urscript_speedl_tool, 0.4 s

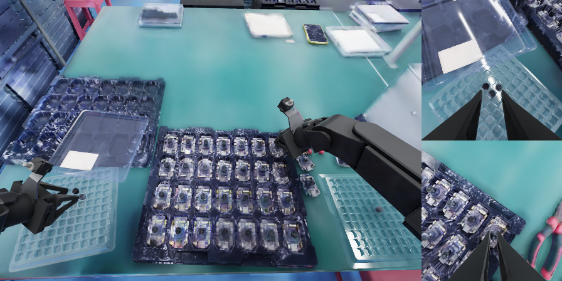R 210 472 314, -29 86 42, 83 0 56, 12. L -329 481 154, 29 81 51, 87 0 -50, 35. Camera 518, 2 83 56, 100 -3 0

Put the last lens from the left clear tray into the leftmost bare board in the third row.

speedl(in_tool([0.001, 0.001, 0.000, 0.00, 0.00, 0.00]), a=5) # right
rq_move(241) # right
speedl(in_tool([0.001, -0.003, 0.006, 0.00, 0.00, 0.00]), a=5) # left
rq_move(167) # left
